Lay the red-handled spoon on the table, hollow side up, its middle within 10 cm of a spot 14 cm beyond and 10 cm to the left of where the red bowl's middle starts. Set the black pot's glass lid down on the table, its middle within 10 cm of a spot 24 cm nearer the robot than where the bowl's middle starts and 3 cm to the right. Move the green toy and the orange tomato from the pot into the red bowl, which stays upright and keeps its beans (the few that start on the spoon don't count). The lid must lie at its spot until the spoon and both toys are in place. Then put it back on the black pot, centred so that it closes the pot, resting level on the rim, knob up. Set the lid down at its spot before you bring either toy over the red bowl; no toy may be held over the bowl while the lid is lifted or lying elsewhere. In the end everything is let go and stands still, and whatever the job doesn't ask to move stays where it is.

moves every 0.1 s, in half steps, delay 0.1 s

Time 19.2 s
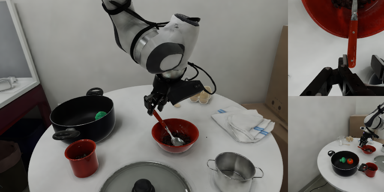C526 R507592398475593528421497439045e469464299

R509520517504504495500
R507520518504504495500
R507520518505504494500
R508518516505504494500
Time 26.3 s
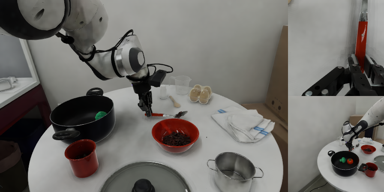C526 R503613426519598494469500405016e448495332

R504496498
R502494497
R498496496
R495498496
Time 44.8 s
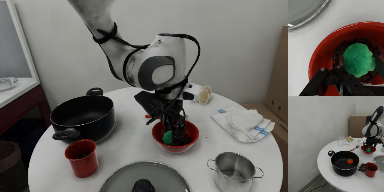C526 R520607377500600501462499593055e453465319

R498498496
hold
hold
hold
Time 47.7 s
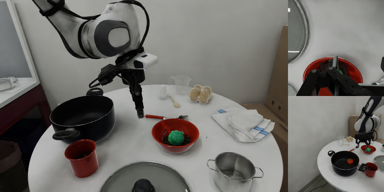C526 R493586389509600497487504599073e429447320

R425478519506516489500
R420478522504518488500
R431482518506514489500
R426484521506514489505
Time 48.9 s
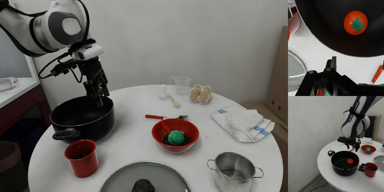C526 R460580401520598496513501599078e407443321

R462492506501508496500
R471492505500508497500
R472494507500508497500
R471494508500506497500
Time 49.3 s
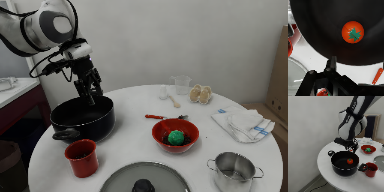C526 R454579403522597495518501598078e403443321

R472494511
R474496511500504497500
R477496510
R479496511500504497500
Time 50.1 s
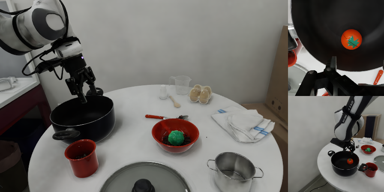C526 R448577404523597494523501597078e399443321

R498502506
R496502505
R496504505
R498504503
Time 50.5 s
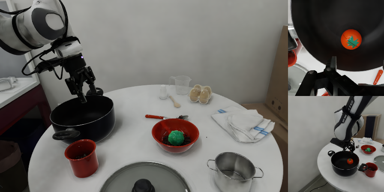C526 R448577405523597494523501597078e399443321

R500504503
R502504504
R503502502
R502502501
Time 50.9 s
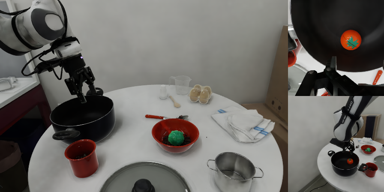C526 R447578405524597494522501598078e399443321

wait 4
R503520500
R507542498
R514570498
R520592500
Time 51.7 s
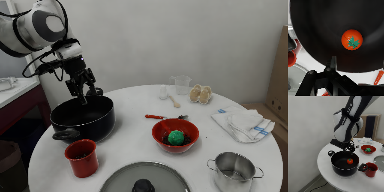C526 R448580404524597492522502597078e398445322

R521596506506500502500
R521600509508500503500
R520594510508500503500
R517586513506498505500
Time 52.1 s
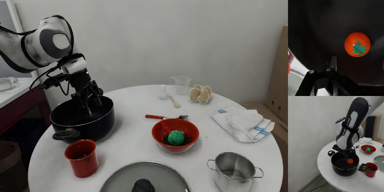C526 R451592402526596491523503597078e399452328

R512564514506498505500
R511554516506498505500
R508544516506498505500
R506540515508496506500
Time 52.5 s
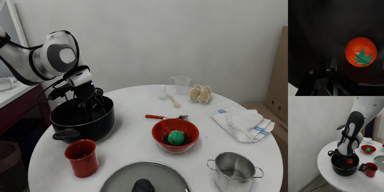C526 R453602402526596491524503597078e400458332

R505536514508496506500
R504530511506496505500
R504526511505496506500
R503526512505496506500
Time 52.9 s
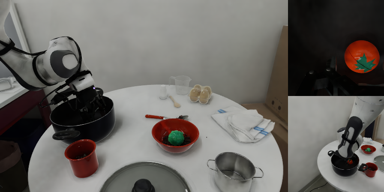C526 R454606402526596491524503597078e401461334

R503526512507496508500
R504528511508496506500
R503524510508496506500
R501518508506496505500
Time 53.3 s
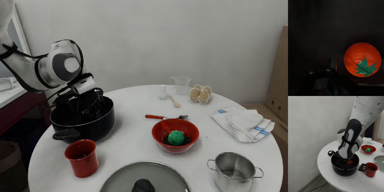C526 R455609402526596491524503597078e402463335

R499512512505496506500
R499508512505496506500
R497506510505496506500
R498506509505496506460
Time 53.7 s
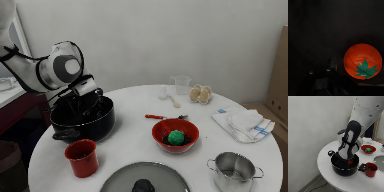C526 R455610402526596491524502597078e402464336

R500506507506496505460
R501504506505496504460
R499502502502498501460
R497502498500500500460
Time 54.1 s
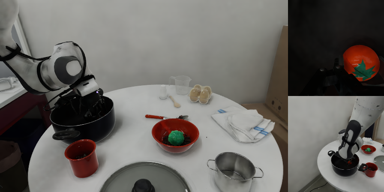C526 R455610404524597494523501597056e403464336

R495502496500500500460
R495502496500500500460
R495502496500500500460
R496502495
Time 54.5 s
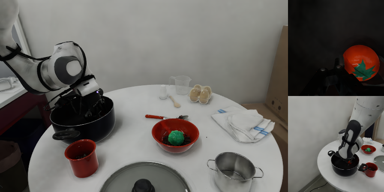C526 R455610404524597494522500597055e403464336

R496502495
R496502495
R496502495
R496502495
R496502495
R496502495
R496502495
R496502495
R496502495
R496502495
R496502495
R495474496
R492448497499496502490
R490404497499488502490
R488362496498480503490
R490338490495470504490
R494330478491460506490
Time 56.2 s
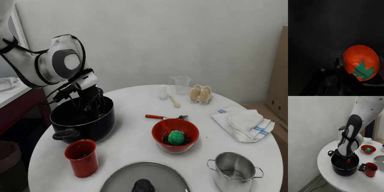C526 R454602407523597498516498599055e404459333

R508348466488452506490
R524368458488448506490
R552400452488448506490
R573422447488450506490
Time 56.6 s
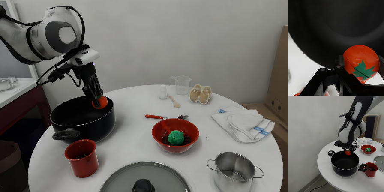C526 R456583408520598502492500600055e407446324

R564446453488462506490
R570462455488466503490
R572472459488466503490
R575476461489466504490
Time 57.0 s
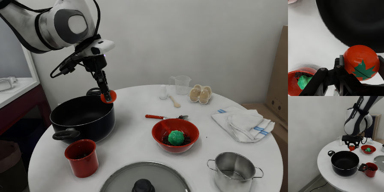C526 R466577403517598503472502596055e414442319

R585478462489464504490
R593478468491462506490
R588476474492464504490
R588478477492464504490
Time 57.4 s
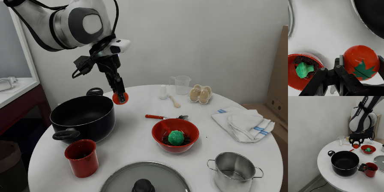C526 R479577399515599503455504589055e422441317

R588480477491462506490
R581484479491464506490
R587488478491466506490
R590494481491466508490
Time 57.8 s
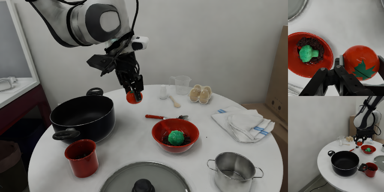C526 R492575395513599505439504579055e429442315

R589498482491466508490
R592510485491464508490
R593518483491460508490
R578520489491466508490
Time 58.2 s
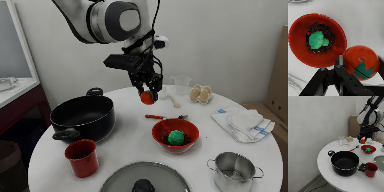C526 R504575392509599505425504567055e437444313

R574536489491464508490
R572548492491460508490
R555542497492466507490
R551554496492466507490
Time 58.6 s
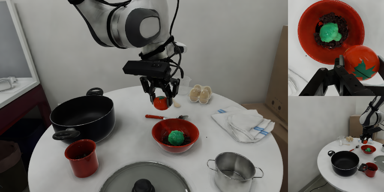C526 R515581389506600504414503551055e445450314

R548564496491464506490
R542560497491466506490
R541562496491470506490
R538554496491474506490
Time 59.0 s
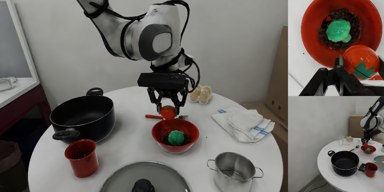C526 R520590388503600504407501536055e452458315

R534546495492478504490
R531538496490482503490
R526528495492484501490
R524520495490490500490
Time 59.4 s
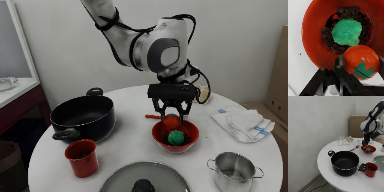C526 R522598388500600504403499526055e456465316

R519516495491492498490
R518514493491496498490
R516514492491496498490
R516514492491496498490
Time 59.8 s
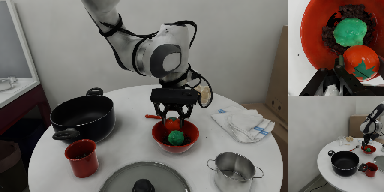C526 R523602389499600503403499524055e457468317

R518512493491496498490
R518508493491496498490
R519502492492498497490
R517498491492498497490
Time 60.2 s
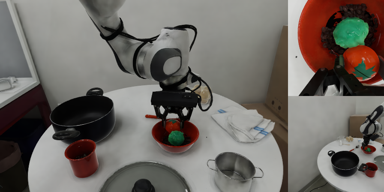C526 R523605389499600503403498523055e458470317

R517494491494498498490
R516494492494498498490
R516494492492498497490
R513494493493498500490
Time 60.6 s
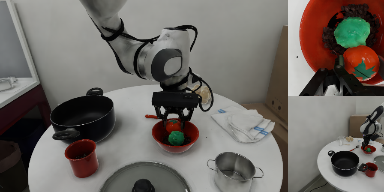C526 R524605388500600503403499523055e458470317

R506496495
R504498495
hold
hold
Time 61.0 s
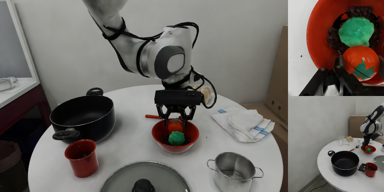C526 R525604388500600500402500521055e458471317

hold
hold
R499500502500502500514
R499498502500500500514
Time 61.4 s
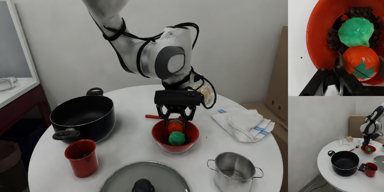C526 R525604388499600500402499522055e459471317

R499498502500500500514
R499496502500500500508
R497470500
R497444500
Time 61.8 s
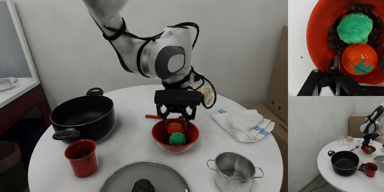C526 R526604388499600500403500522069e458471317

R494402491
R487368480
R470382450500498500506
R453414419498498499506
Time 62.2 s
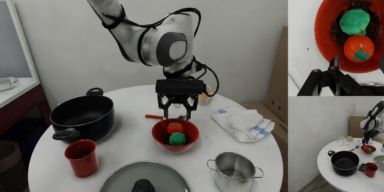C526 R527593389500600501403500523069e457466315

R439448393497498500506
R446474406
R448488407
R448494407
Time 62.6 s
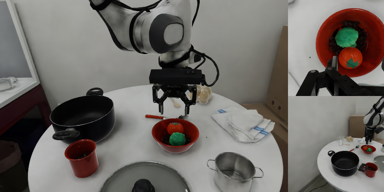C526 R522586379499600498403499523075e453454310

R444496399505496496500
R453494416505494496500
R453490414505494496500
R452488411505494496500
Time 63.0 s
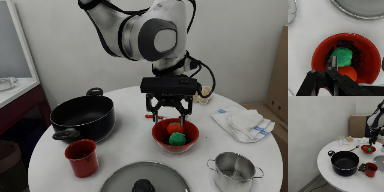C526 R517587368498600498403499524075e451448306

R448490400505494496500
R456488416505494496500
R454488415505492496505
R454488412505492496505
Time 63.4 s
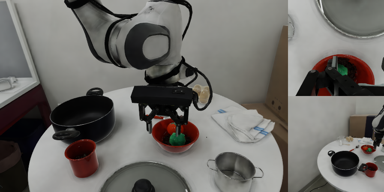C526 R511588358498600497403499524076e449443302

R448490403505492496500
R456488419506494495500
R456488416506494495500
R456488416506494495500
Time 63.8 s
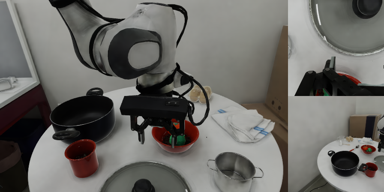C526 R506589347498600497403499524080e448439297

R454488415505494496500
R458488420505494496500
R469486441506494495500
R473484449506496495500
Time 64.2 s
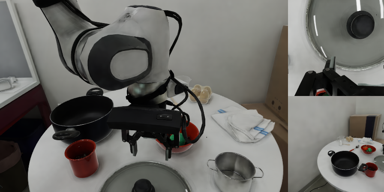C526 R501590337497600497403498523080e446436294

R476484456506496495500
R477486457505496494500
R479486461505494494500
R481488463505494494500
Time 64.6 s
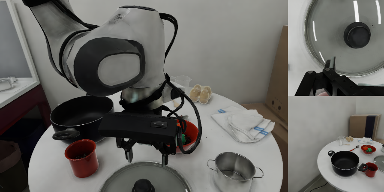C526 R499590333498600498403498523080e445434292

R484488465505494496500
R484486465505494496500
R485486466506496495500
R487486470506496495500
